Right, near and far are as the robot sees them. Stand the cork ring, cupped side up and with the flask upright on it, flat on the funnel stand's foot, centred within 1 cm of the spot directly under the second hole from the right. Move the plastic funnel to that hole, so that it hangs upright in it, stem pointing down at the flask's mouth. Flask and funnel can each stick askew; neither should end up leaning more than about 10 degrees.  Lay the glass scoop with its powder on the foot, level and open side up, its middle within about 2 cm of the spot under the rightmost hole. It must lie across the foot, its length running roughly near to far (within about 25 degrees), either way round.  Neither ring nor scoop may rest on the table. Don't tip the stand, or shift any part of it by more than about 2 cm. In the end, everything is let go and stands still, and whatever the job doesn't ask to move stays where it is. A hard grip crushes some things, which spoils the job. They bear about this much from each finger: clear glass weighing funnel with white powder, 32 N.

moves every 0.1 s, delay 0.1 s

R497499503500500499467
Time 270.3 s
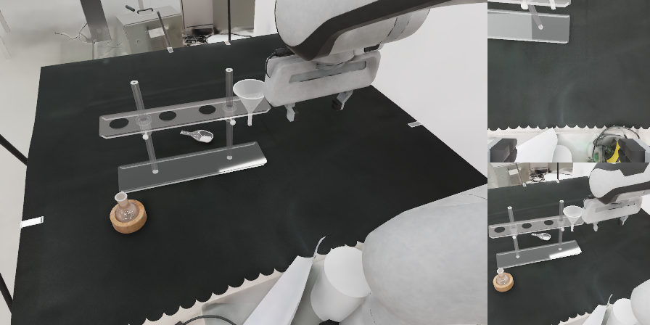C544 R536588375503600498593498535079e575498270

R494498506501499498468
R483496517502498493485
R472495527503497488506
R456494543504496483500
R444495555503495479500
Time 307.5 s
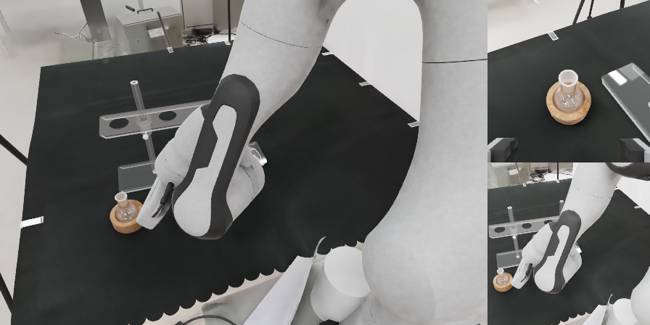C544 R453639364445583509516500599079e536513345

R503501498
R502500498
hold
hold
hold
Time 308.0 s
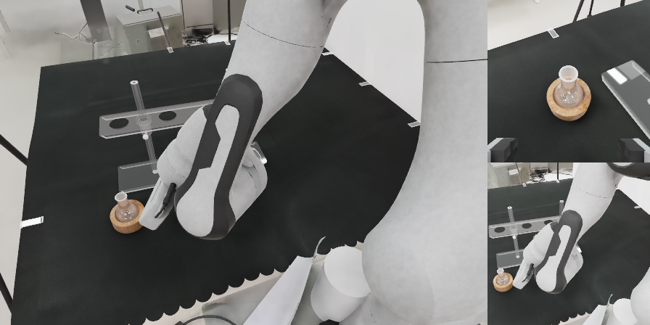C544 R454639363446584509516500599079e536513345

hold
hold
hold
hold
hold
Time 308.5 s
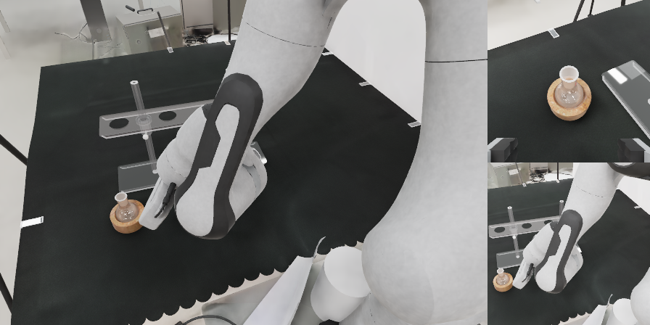C544 R454639363446584508516500599079e535513345

R498504500
R496507500
R491519502
R486530503
R479543505
R472552507
R469554508
R469553509502502502500
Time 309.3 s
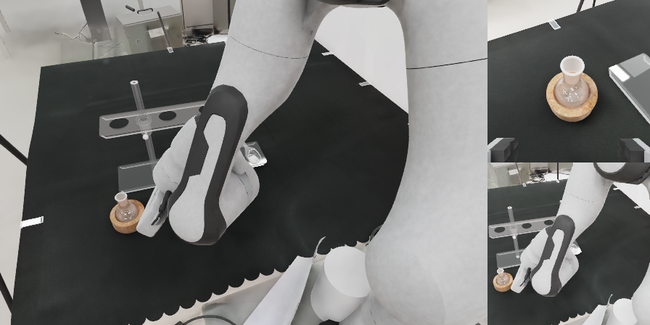C544 R450648363448585506515502599079e530519348

R471545510502502502500
R472538510503502502500
R475527510503501502500
R477520509503501502500
R482515508503502502500
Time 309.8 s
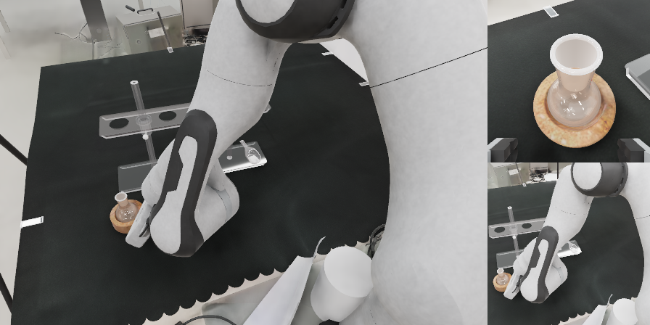C544 R442658364447585506515502599079e521529352

R487513507503502501500
R491512506502502501500
R494511505
R495511505
R496511504
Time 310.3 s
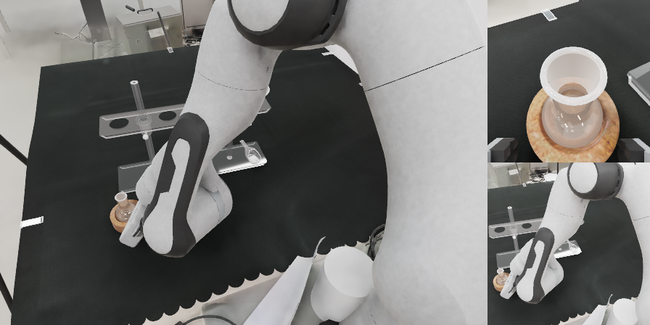C544 R440659365446584507515502599079e520531352

R496511504
R496510503
R497507502
R498504501
hold
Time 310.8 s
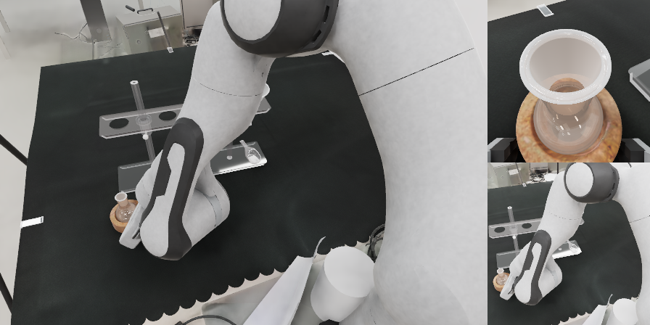C544 R439662366446584508516501599079e518534353

R500498501
R500497501
R501497501
R501497500
R501498500
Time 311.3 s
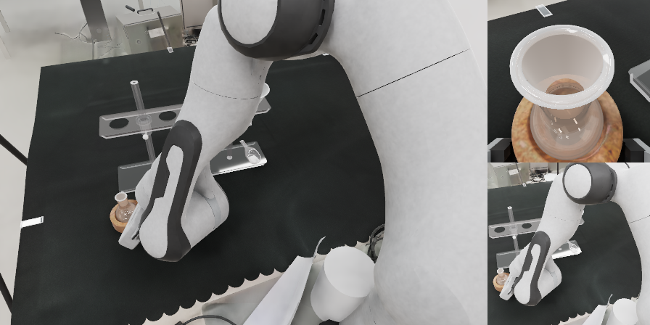C544 R439662366446584509517500599079e517534353

R501498500
R501498500
R501498500
R501498500
R501498500500500500495
R502498499500500500495
R502499499500500499492
R502499499500500499495
R502499499500500499492
R502499499500499499495
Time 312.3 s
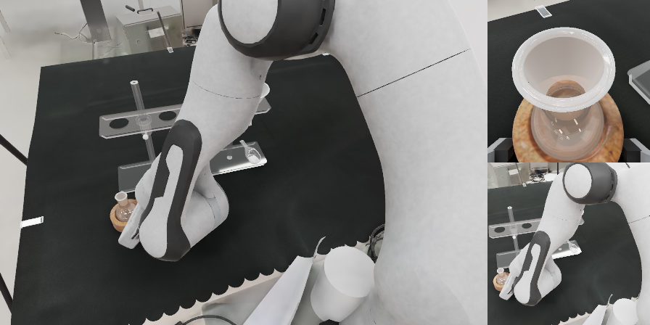C544 R438661366446584509517500599074e518534353

R502499499500499499495
R501496499500499499506
R501492499
R503479504500503500500
R507467508500507499500
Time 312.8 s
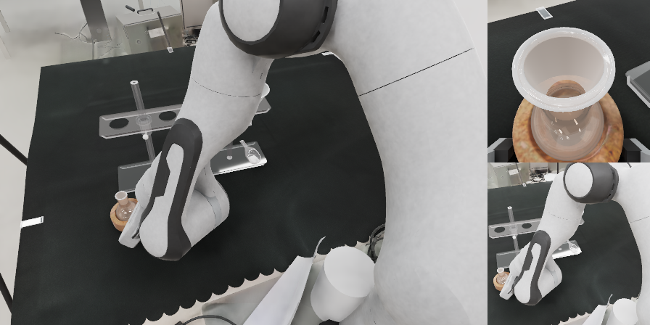C544 R439660367446583510517499599074e518531351

R518463521499518499500
R528463531498528499500
R538472538498536500500
R544481541498540500500
R546490541498543501500
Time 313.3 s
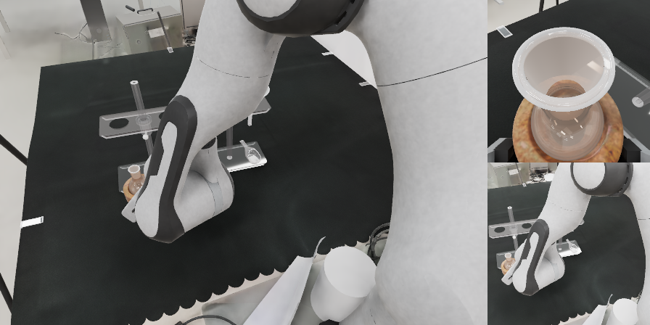C544 R449649380453584527548498588074e520523345

R547497541499544502500
R546503540500544502500
R544508539500543502500
R541512535501542503500
R537514533502542503500e468518483
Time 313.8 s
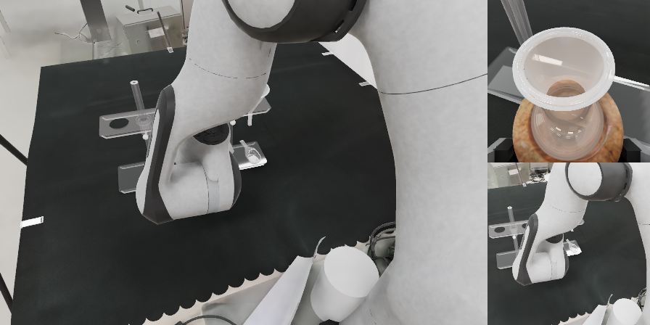C544 R471649395476585546587498550074e517520338

R530517528502537503500e466522483
R523520523502532503500
R512520516501523502500
R505518513501516502500
R498515511501509502500
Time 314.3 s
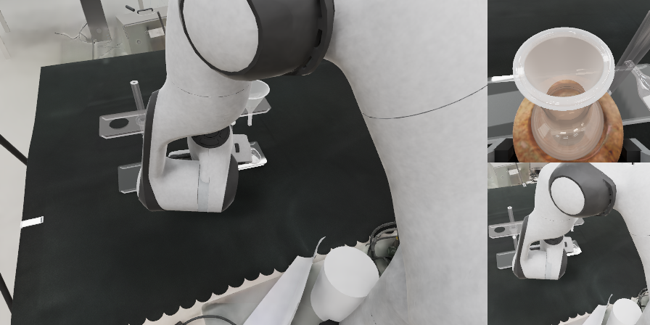C544 R483651401494584554599498514074e510523332

R494513509501505502500e486515497
R493511507500503501500e488512497
R493511506
R492510504
R492511505
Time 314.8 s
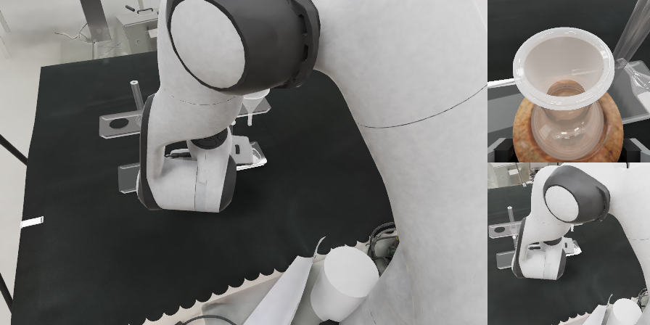C544 R483651402495584554599499511074e508525331

R494510504
R496508504
R498505502
R499501501
hold
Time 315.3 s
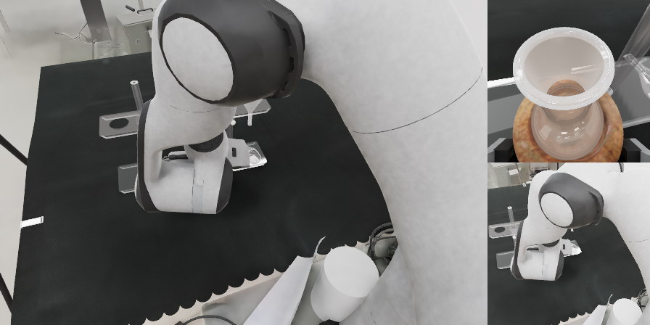C544 R482655404496584554600499509074e506527331

R500497500
R500497499
R501498499
R501498499
R501498499
R501498499
R501498499
R501498499
R500498502
R500499504
R499500512
R498502520
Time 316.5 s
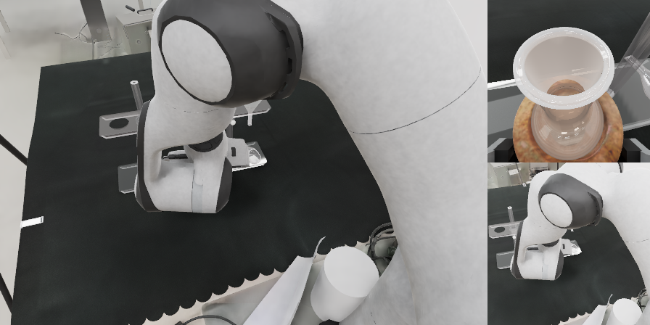C544 R481654404495584555600499509074e506528332

R496506525
R495509528
R496515522
R497520515
R498520510
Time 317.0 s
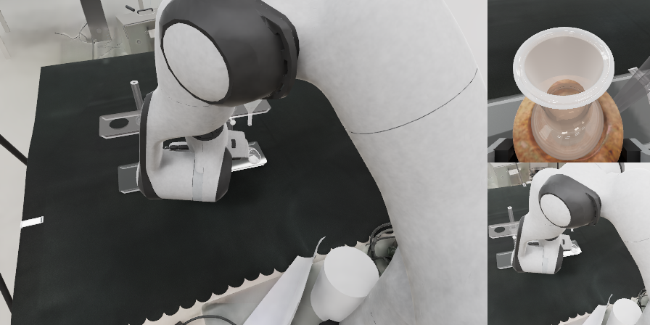C544 R481654411495584554600501509074e506529333

R498518506
R497514504e493513503
R496511504e494510502
R497508504
R499507504
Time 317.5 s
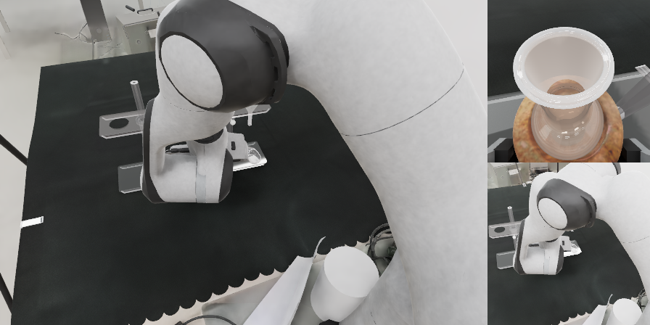C544 R481657412495584554600500510074e505531334

R499507503
R498506503
R498505502
R498503502
R499501501
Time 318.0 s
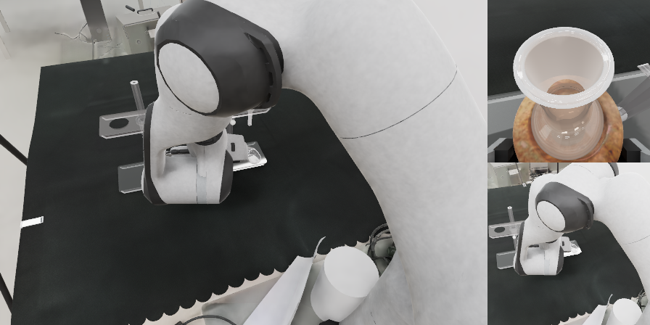C544 R480659412495584554600499510074e504533335

hold
hold
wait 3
R500499499500500501514
R500499499500500501505
hold
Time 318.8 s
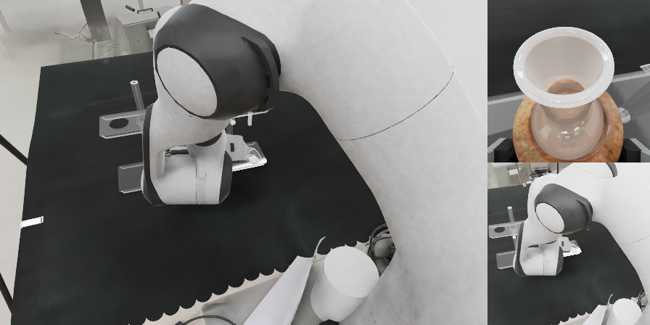C544 R480659413495584554600500510076e503533335

hold
hold
hold
R501499496
R501499494
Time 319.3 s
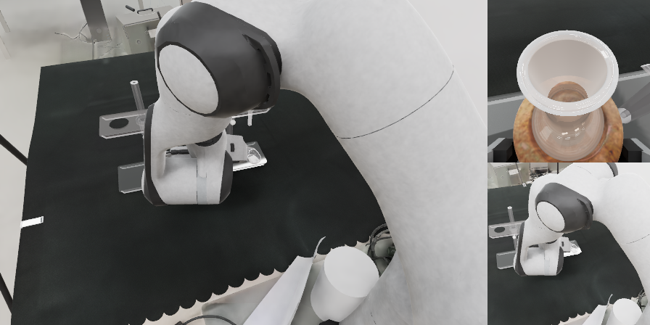C544 R480659413495584554600500509076e504533335

R502497486
R503496478
R505486467499497499500
R507477459499495498500e509469475
R509478461495485497500e522463487
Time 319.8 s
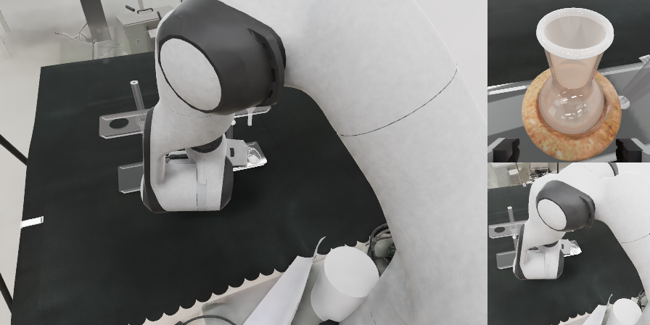C544 R480658407494584555599500511076e506531335

R509482464492476495500
R514486469487471494500
R519488473482469492500
R520483474477469489495
R520477474474468487495
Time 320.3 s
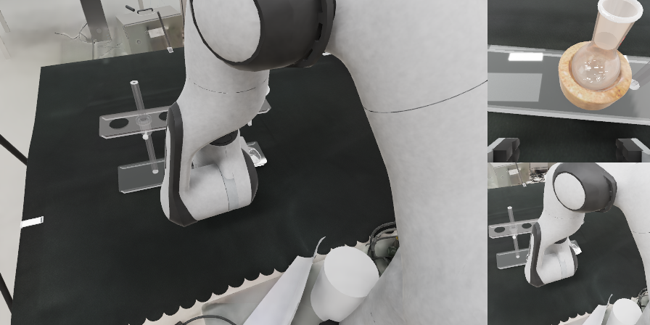C544 R481656396484591537590498544075e516519335

R520461469474468485492
R520449464475467484492
R525432466486466482492
R529421470496464481492
R532419484507465483492
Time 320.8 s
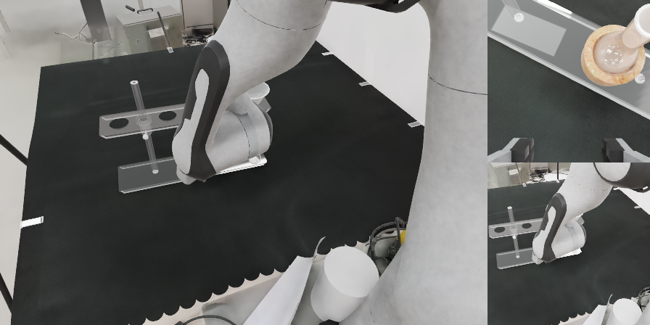C544 R487639389496599510563495578056e535504327

R533422495513467485492
R535430512516470488493
R537436526518472490492
R537446537517475491494
R536454543516476492506
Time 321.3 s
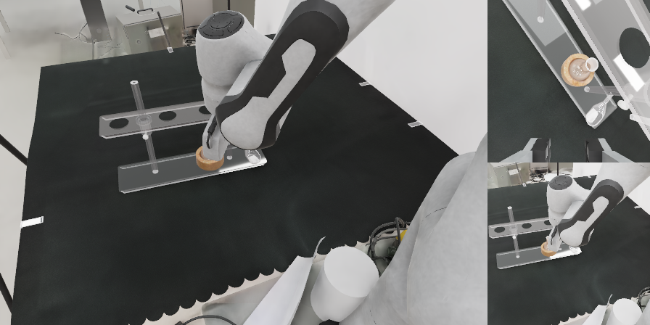C544 R497613397502594533525467591034e555494314

R532465542513479492500
R526472541512480494500
R517482532508485496500
R511488524506489497500
R505494515503493497500
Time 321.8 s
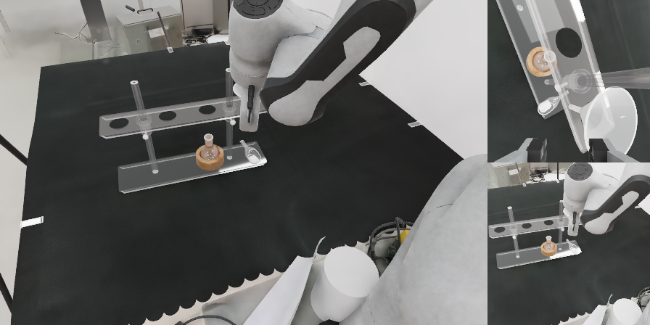C544 R507603409499588547504453588033e563493312

R502497510502495498500
R501499507501497498500
R501500506500497498500
R502500507
R502500507
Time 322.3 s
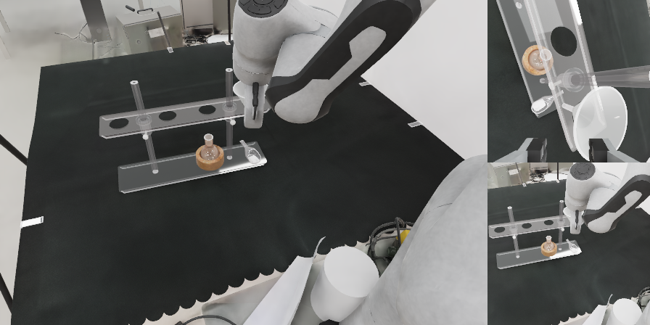C544 R507602410499587549500451587033e563493312

R501500506
R500501504
R498502502
R497502500
R497501499
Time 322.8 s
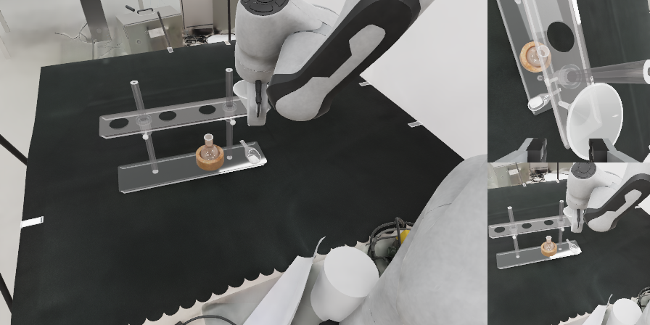C544 R508602412499587549498451587033e563493312

R498500499
hold
hold
hold
hold
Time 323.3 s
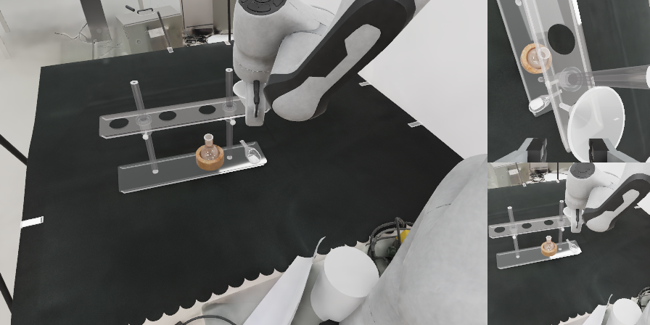C544 R508602412499588548499452588033e561494314

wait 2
R500503502
R500506504
R499515509
R499522514
R499526516
R499527517
R499522515
R499516512
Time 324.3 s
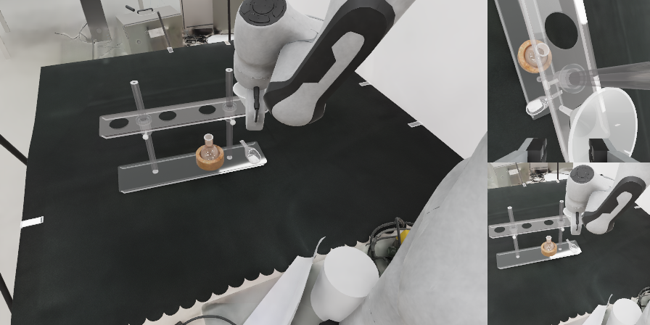C544 R507609416499588547497453588033e556495318

R499510508
R500505505
R500503503
R501502502
R501502502
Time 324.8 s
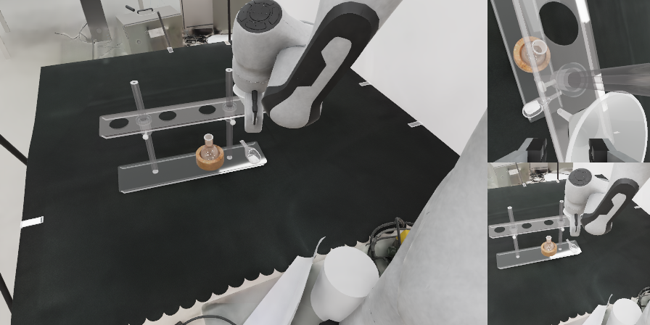C544 R507611417499588547497453588033e553496321

R501502502
R501502501
hold
hold
hold
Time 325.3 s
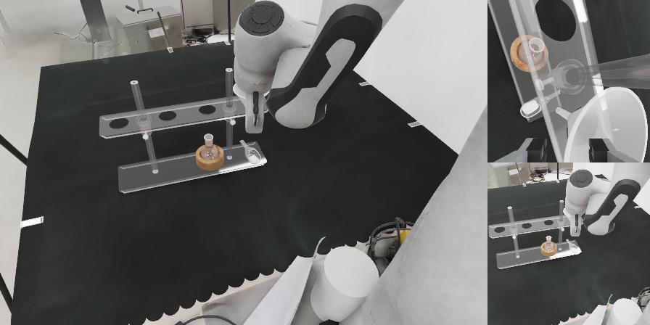C544 R508612418499588548499452588033e552496322

hold
hold
hold
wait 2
R500499500500501500495
R500499500500500500495
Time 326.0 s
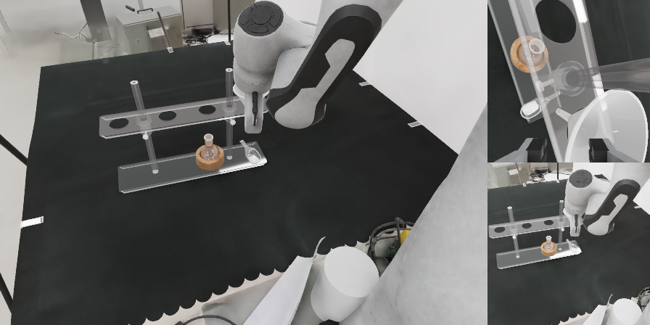C544 R507612418499588548499452588029e552496322

R500499500500500500494
R500500500500500500494
R500500500500500500495
R500500500500500500494
R500500500500500500495
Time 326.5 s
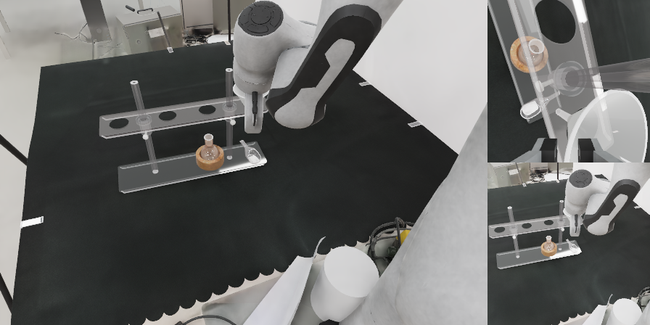C544 R507612418499588548499452588016e552496322

R500500500500500500495
R500500499500500500496
R500500499500500500495
hold
hold
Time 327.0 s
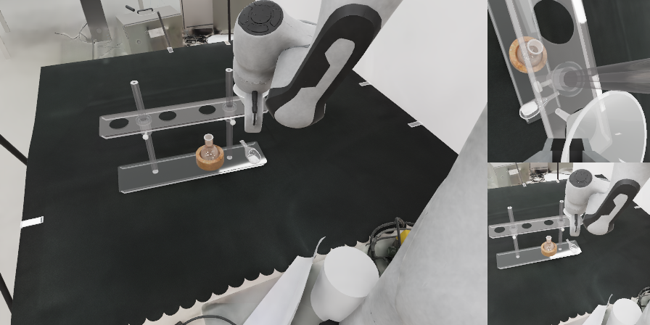C544 R507612418499587549499451587003e553496321

hold
R501498499
R501495499
R503486499
R504477500
R505462500
R506451499
R505439496
R505431493
R502424484
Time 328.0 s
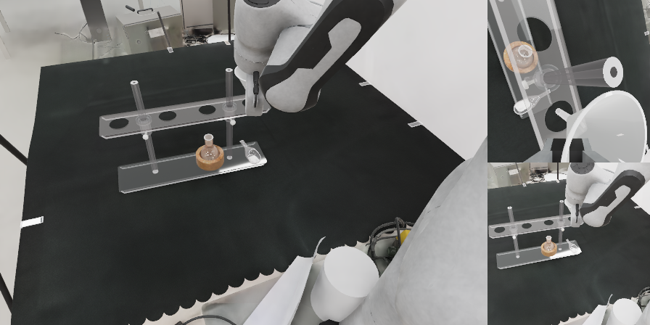C544 R508597420499587550500450587003e561494314

R499420476498498499500
R488430461497498500500
R477442448496498500500
R462476447496499500500
R451506452496501500500
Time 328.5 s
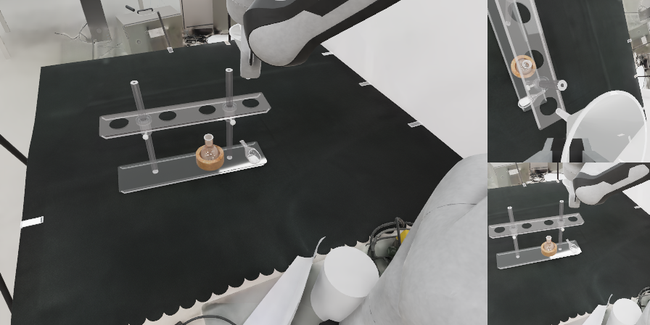C544 R502572410499586551500449586003e573493302

R447533473496503500500
R447549492496505499500
R454550510496505499500
R457545523498504500500
R467532524
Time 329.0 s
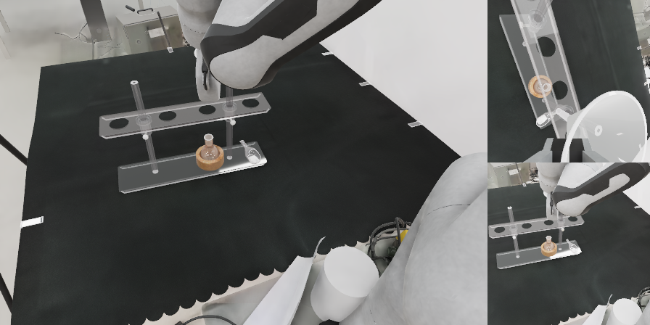C544 R485585404501587549503451587003e564493306

R475520520
R484509513
R490501507
R494498503
R495497501
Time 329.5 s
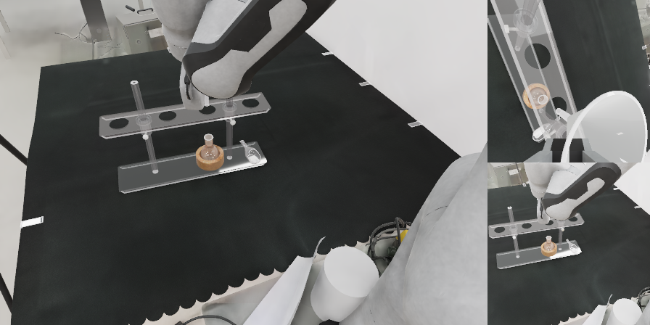C544 R479590409503587549504451587003e554494312

R496498500
R496498500
R497499500
R497500500
hold
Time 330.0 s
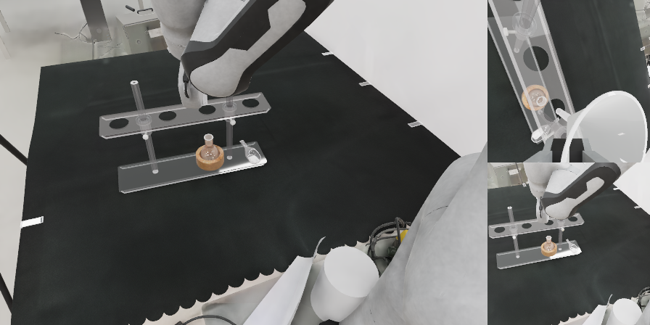C544 R479590409502587549504451587003e554494312

hold
hold
hold
hold
hold
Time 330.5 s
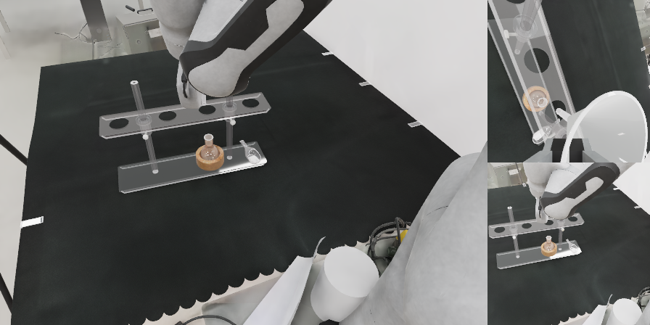C544 R478590409502587549504451587003e554494313

hold
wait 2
R501503500
R501506500
R501517500499500499500
R501526500
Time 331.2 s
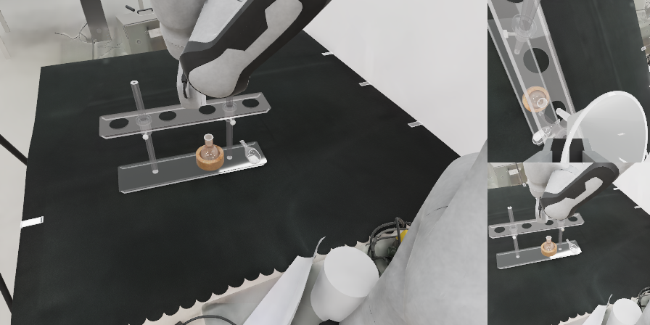C544 R478591409502588548504452587003e552494314

R502535500498500498500
R502540501
R503536501
R504531501
R505522501
